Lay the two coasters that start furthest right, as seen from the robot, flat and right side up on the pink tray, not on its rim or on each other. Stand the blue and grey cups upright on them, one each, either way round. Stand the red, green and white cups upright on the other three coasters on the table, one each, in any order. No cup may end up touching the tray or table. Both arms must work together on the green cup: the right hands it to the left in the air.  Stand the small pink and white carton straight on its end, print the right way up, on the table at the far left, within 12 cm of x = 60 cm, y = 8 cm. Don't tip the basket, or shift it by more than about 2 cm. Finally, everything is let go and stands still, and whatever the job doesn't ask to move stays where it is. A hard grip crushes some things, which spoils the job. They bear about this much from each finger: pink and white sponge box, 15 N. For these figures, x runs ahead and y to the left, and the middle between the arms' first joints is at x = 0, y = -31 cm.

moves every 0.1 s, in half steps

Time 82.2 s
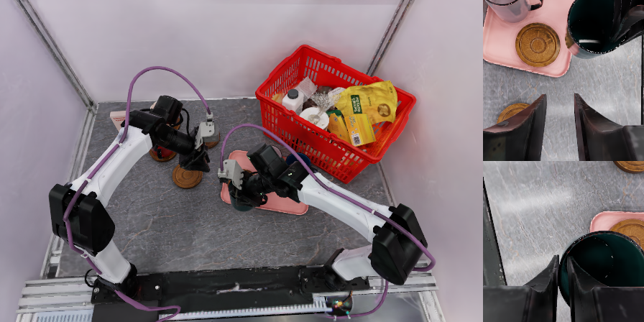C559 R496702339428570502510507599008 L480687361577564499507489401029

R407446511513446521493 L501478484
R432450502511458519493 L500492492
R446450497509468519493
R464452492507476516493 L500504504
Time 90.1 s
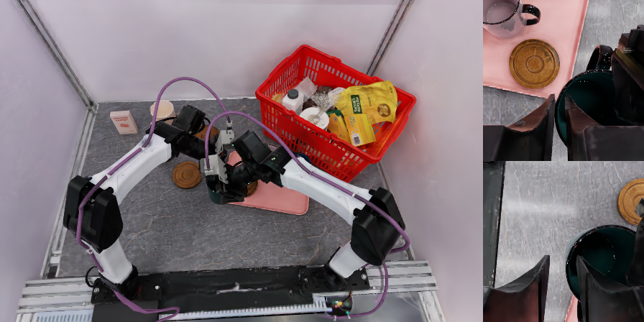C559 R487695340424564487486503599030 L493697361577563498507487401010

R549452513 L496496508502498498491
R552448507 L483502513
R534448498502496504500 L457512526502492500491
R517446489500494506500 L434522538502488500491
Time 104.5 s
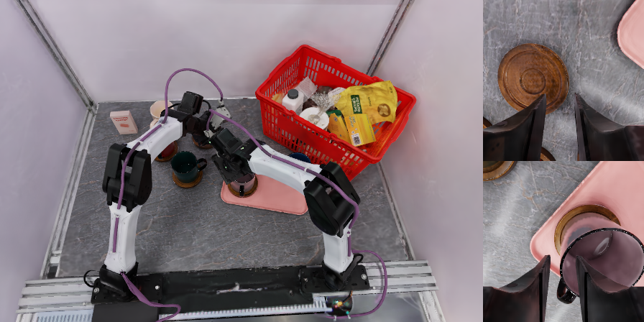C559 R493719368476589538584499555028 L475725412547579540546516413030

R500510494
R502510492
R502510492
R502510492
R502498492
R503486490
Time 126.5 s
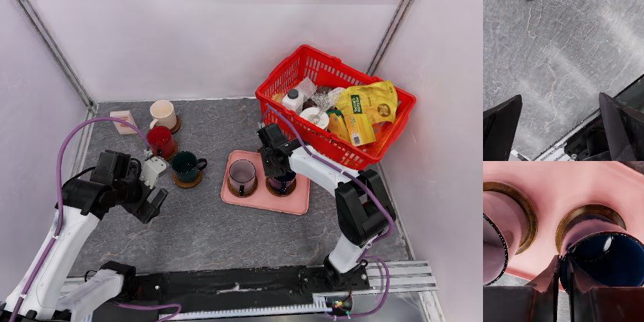C559 R527721373490590543597500522018 L438694335530585543575506434084

R504500500500500498522
R504502496
R502502494
R502502494
R502502494
R502490492
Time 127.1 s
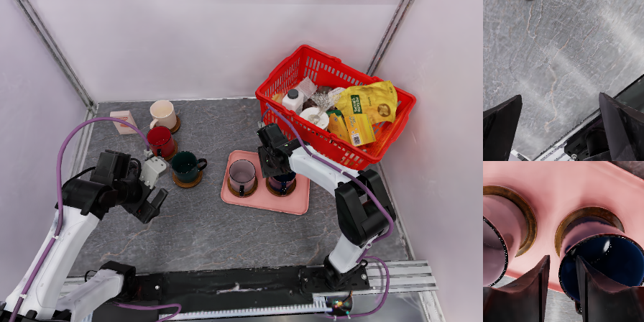C559 R527721373490590543598500522029 L438694335530585543575506434084

R503480490
R503458490
R500434492
R498404494
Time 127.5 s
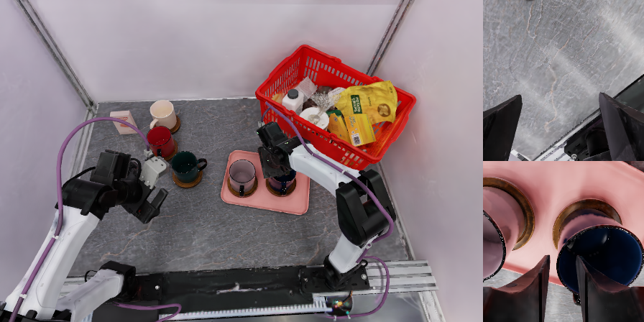C559 R528718372492591541598499522029 L438694335530585542575506434084

R499384490
R503388484
R509400480502502502500
R521428473
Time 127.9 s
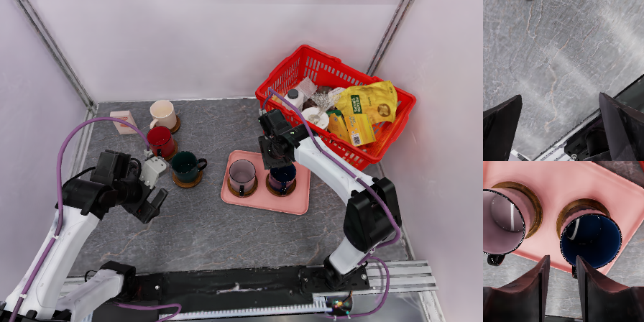C559 R527705372490590543597500523029 L438694335530585542575506434084

R532444468
R559454453498506500540
R581454444500506500540
R612462422500506500540
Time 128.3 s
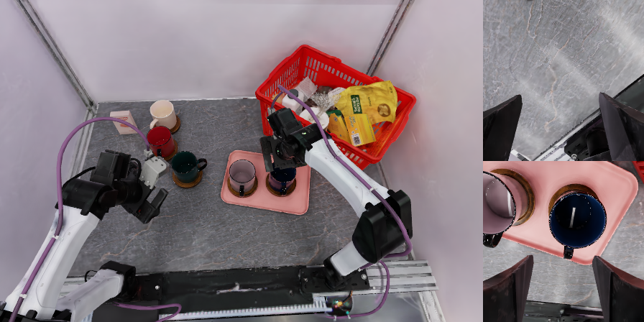C559 R535697366492589544598499519070 L438694335530586542575506434084

R631478403496504500517
R626492397494500500512
R613496402492496500500
R587500417492492502500
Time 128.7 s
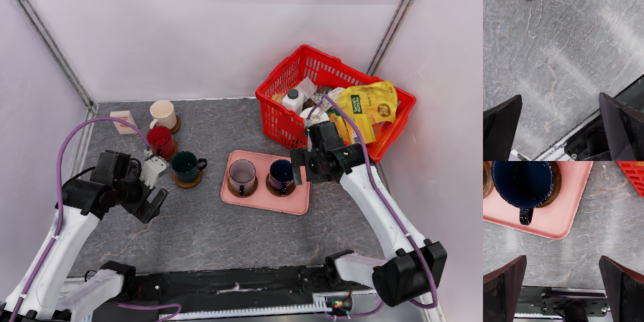C559 R556694353496589546599498512083 L438694335530586542575506434084

R570504428490490501500
R545508444490488501500
R526510457490488501500
R508510472492488504500
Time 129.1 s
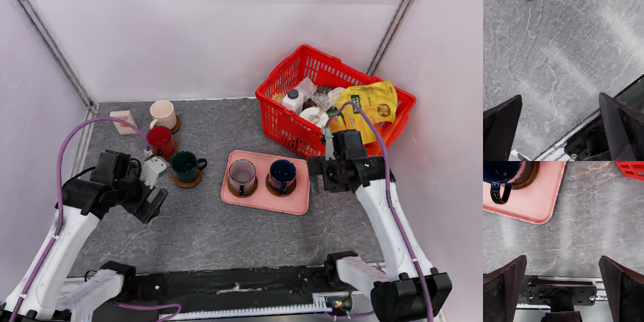C559 R565693347497590544599497512083 L438694335530586542575506434084

R497510480492488504500
R495508486494490504500
R495508488496492504500
R495506490496494504500
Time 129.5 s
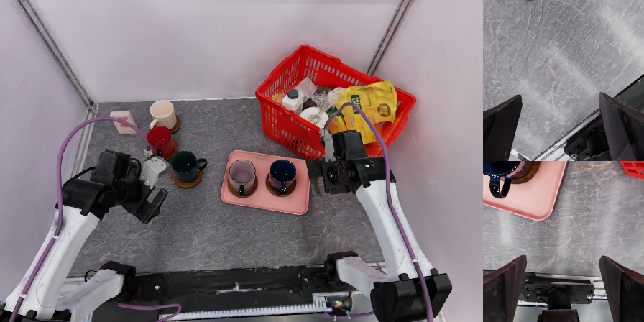C559 R565694346496590543599497515083 L438694335530586542575506434084

R495506490496496506500
R496504492498496504500
R496502494
R498502496
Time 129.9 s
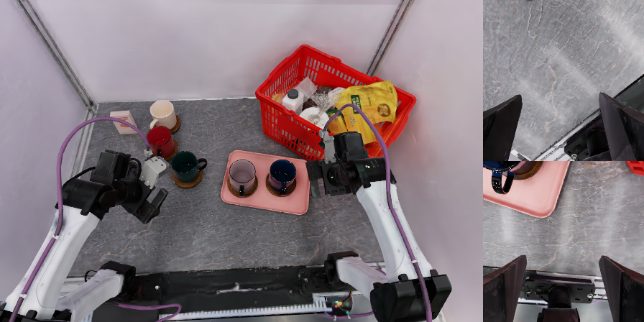C559 R564694345493591542599499517083 L438694335530586542575506434084

hold
hold
hold
hold
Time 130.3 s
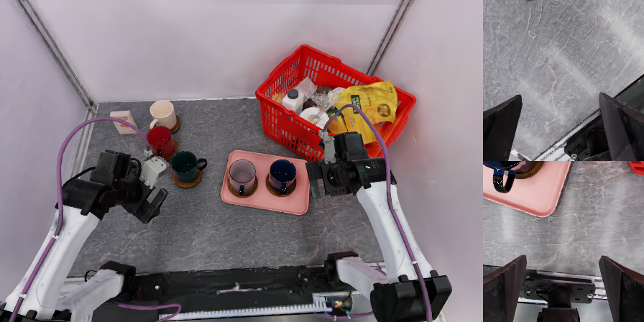C559 R564694344493591542598500518083 L438694335530586542575506434084

hold
hold
hold
hold
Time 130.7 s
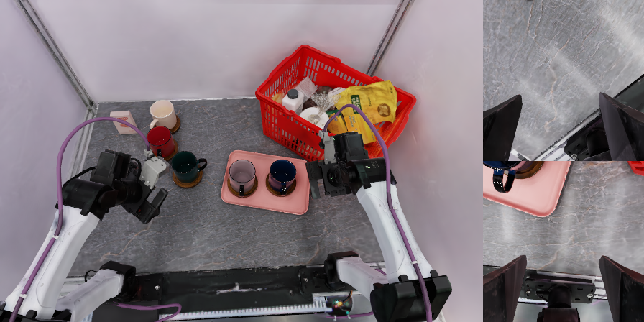C559 R564694344493591542598500518083 L438694335530586542575506434084

hold
hold
hold
hold
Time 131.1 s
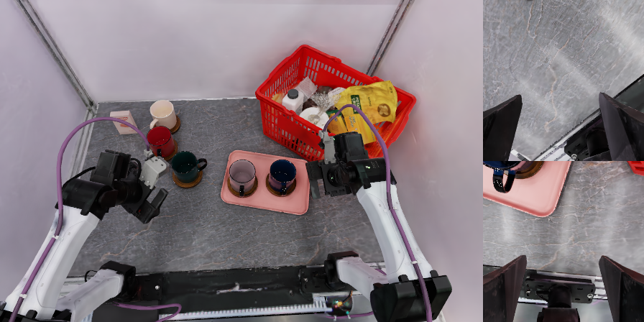C559 R564694344493591542598500518083 L438694335530586542575506434084

hold
hold
hold
hold
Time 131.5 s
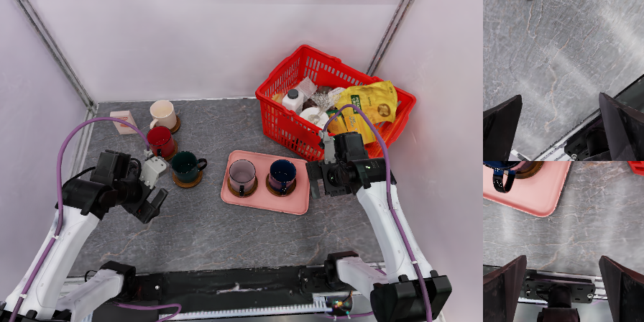C559 R564694344493591542598500518083 L438694335530586542575506434084

done
